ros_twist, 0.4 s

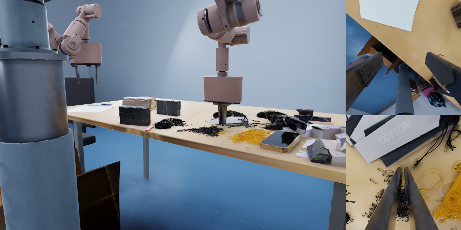R 596 -243 23, 10 0 -99, 2 -100 0, 5. L 433 425 175, 3 1 -100, 69 -72 1, 82. Camera -251 -643 216, 78 60 -18, 61 -79 0

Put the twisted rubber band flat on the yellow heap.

right_twist: {linear: {x: -0.048, y: -0.149, z: 0.063}, angular: {x: 0.00, y: 0.00, z: 0.00}}
right_gripper: {position: 0.003}
left_twist: {linear: {x: 0.000, y: 0.000, z: 0.000}, angular: {x: 0.00, y: 0.00, z: 0.00}}
left_gripper: {position: 0.082}
